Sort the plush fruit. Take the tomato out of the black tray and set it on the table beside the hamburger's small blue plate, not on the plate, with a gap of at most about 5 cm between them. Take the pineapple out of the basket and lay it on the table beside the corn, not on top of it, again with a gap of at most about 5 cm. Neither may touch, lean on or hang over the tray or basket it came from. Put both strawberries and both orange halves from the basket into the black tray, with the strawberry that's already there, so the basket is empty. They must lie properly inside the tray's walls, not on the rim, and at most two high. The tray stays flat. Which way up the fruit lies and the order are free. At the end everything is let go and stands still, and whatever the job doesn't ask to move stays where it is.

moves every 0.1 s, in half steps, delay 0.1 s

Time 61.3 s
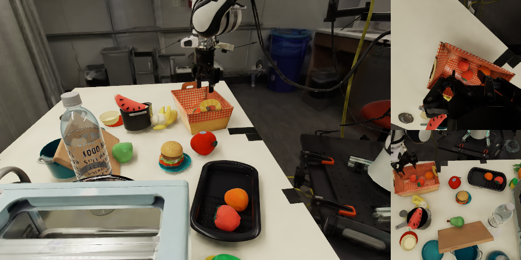C530 R509583472500600503567502426068e589465398

R502492494
R505494493
R505496493
R505500493
R506500491
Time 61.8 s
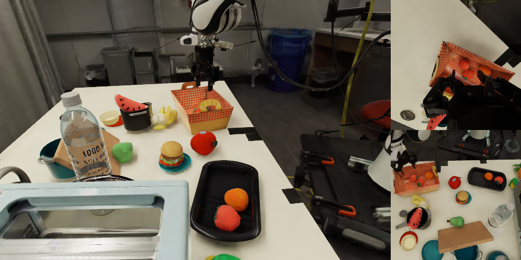C530 R509581472499600503568502426068e589465398

R507502492
R507502494
R504500495
hold
hold
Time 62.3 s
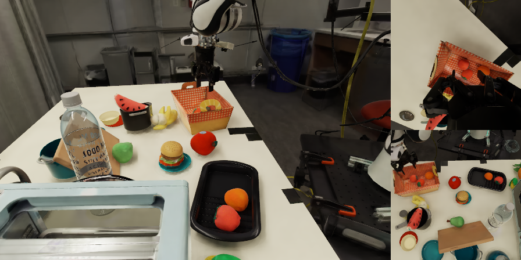C530 R509582472500600502568502426068e589464398

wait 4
R499522502
R499542502498500499500
R498568504
R493588506
R488596513
R485596515
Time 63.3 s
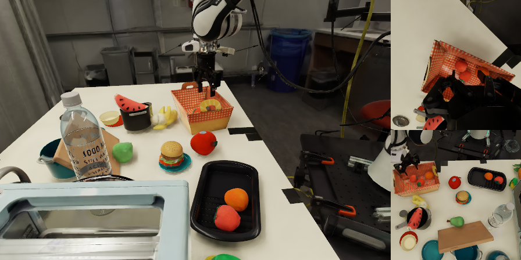C530 R511587470502600501568499426068e588465398

R484586517
R484576517
R484564519502498505500
R484554519502498505500
R483544521502498505500
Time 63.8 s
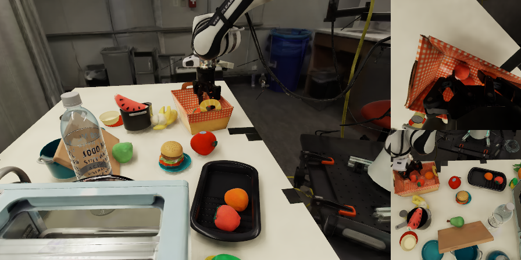C530 R511600469503600500568498427068e584471401

R483538521502500505500
R481530520502500505500
R481524520502500505500
R481518520501498507460
R481514520501500507460
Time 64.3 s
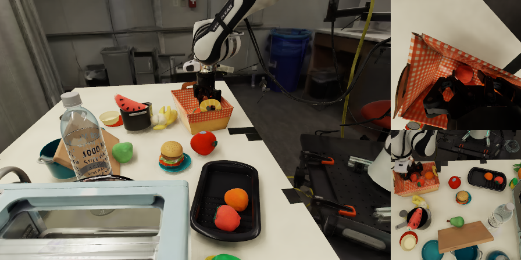C530 R512605469503600500568498427066e583473402

R484512519502498505460
R488508513501498503460
R493504508502498501460
R494502504502500501460
R496502500500500500460
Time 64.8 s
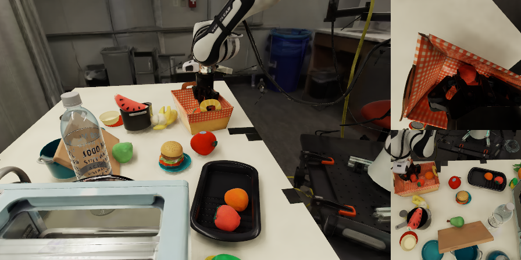C530 R510606471500600501568500427043e583475404

R497504501500500500460
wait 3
R499488497
R499476497
R500450496
R503424493
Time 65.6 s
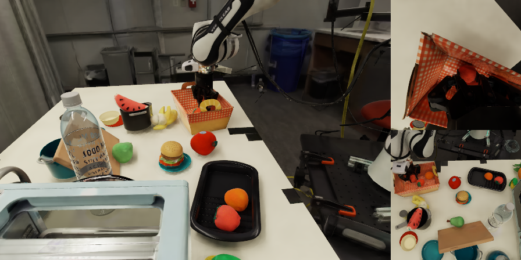C530 R509605472500600501568501427043e583475404

R509390482
R516364472
R520358461
R526364452
R531396450
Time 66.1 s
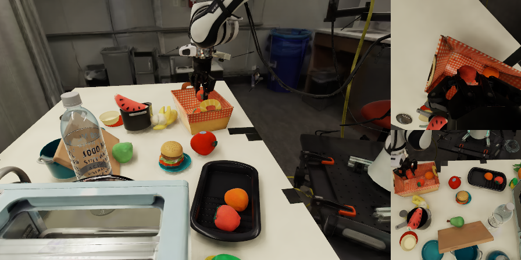C530 R506589472497600502568503427043e586469401

R536424450499502493490
R536456459499502493490
R535476467500504494490
R532486474501504492490
R531488478501504492490
